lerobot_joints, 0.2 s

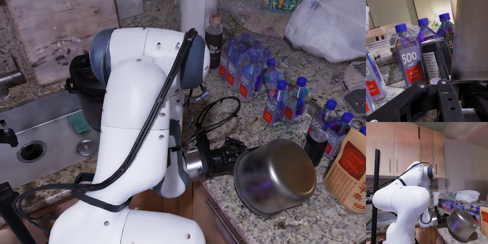R joints 36 43 0 -136 -108 83 15, 516 48 100, 80 -58 12, -55 -80 -25, 11. Camera -124 -239 921, 51 47 -72, 68 -73 0
{"j1.pos": 36.2, "j2.pos": 43.3, "j3.pos": 0.1, "j4.pos": -136.5, "j5.pos": -107.8, "j6.pos": 83.2, "j7.pos": 14.8, "grip.pos": 12}

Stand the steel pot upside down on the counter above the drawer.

{"j1.pos": 35.3, "j2.pos": 42.7, "j3.pos": -0.3, "j4.pos": -137.1, "j5.pos": -109.0, "j6.pos": 85.8, "j7.pos": 15.3, "grip.pos": 27}
